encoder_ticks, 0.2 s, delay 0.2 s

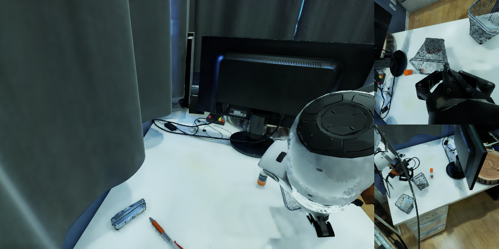R joints 30 32 12 -117 -50 124 14, 463 265 97, 22 -52 -82, -87 28 -41, 5. Camera 298 627 448, 83 -31 -47, -33 -94 4
2389,2408,2185,713,1480,3461,2202,5

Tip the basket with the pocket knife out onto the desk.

2446,2534,2233,855,1461,3296,1836,0
